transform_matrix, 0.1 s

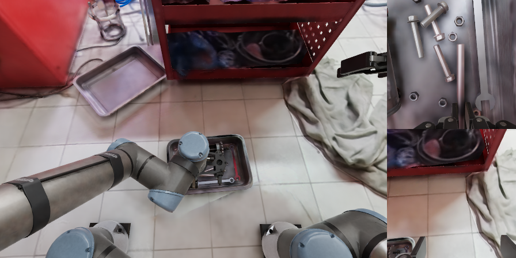R 376 -366 435, 48 -2 -88, -2 -100 1, 87. L 239 4 25, -1 0 -100, -100 1 1, 12. Camera 75 2 768, 44 1 -90, 0 -100 -1
right matrix: 0.876 -0.018 0.482 0.376 -0.011 -1.000 -0.017 -0.366 0.483 0.009 -0.876 0.435; gripper: 0.087
left matrix: -0.014 -1.000 -0.006 0.239 -1.000 0.014 0.002 0.004 -0.002 0.006 -1.000 0.025; gripper: 0.012

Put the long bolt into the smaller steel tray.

left matrix: -0.020 -1.000 0.001 0.241 -1.000 0.020 0.002 0.007 -0.002 -0.001 -1.000 0.075; gripper: 0.020
